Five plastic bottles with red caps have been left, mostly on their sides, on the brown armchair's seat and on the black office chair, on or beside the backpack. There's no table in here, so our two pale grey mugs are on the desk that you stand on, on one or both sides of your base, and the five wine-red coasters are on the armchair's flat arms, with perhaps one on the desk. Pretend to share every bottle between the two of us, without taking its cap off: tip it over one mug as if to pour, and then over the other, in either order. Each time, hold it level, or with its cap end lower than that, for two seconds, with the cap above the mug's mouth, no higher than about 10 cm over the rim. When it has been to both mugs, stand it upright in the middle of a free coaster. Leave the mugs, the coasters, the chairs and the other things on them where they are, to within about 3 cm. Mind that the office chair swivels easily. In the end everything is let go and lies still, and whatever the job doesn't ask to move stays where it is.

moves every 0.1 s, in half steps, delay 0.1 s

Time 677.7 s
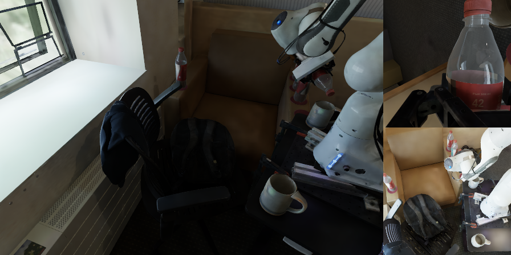C541 R640611455575566509433573514063e620474379

hold
hold
hold
hold
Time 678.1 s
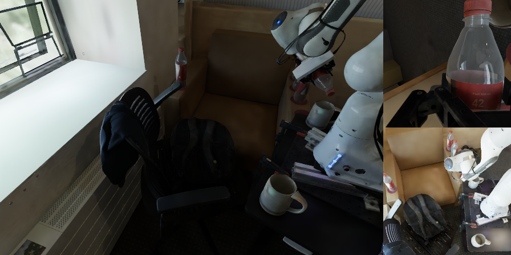C541 R640611455575566509433573514063e620474379

hold
hold
hold
R486500501502498500490e498500498
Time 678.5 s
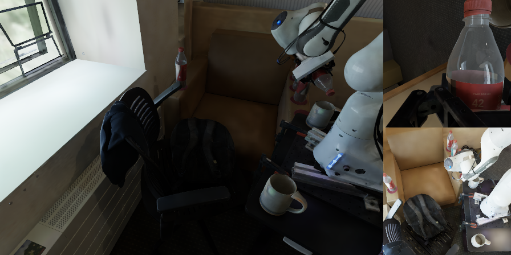C541 R640611455575566509433573514063e620474379

R444498500504492502490e492500496
R378498497506484506490e482500491
R301498483509472512490e471500481
R236496451509464516490e465500471
R298496453509472512490e473500475
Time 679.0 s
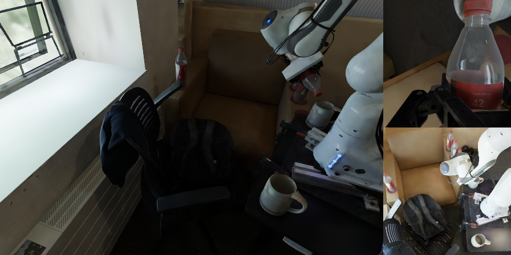C541 R622611454571569516429570509063e618475378

R280496413507468512490e475500467
R270496362503462514490e478500457
R325494381502470510490e484500465
R310494326501464512490e488502454
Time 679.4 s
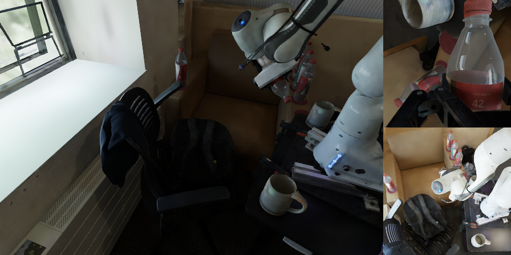C541 R586612441560575528422563496063e613475374

R324496273499460512490e496502446
R374494317498470508490e500502456
R390492273496466508490e506502450
R425494247492464506490e516502447
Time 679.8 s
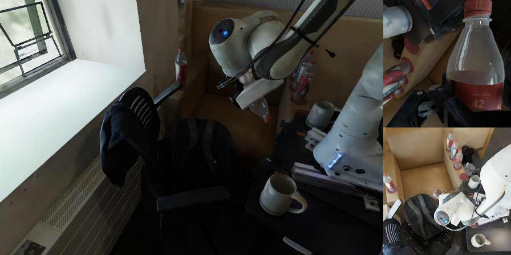C541 R559613411547580536420556479063e611475367

R450496216490462506490e524502445
R479492291496472504490e522502459
R506490316498474502490e525502465
R522490355498480500490e525502473
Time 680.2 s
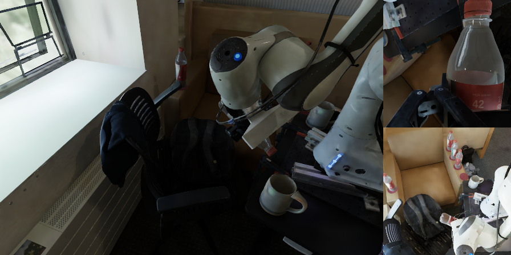C541 R550614372536585539424551460063e613475360

R523492387498486498490e519502479
R519490431502492498490e515500485
R513490471
R510490496
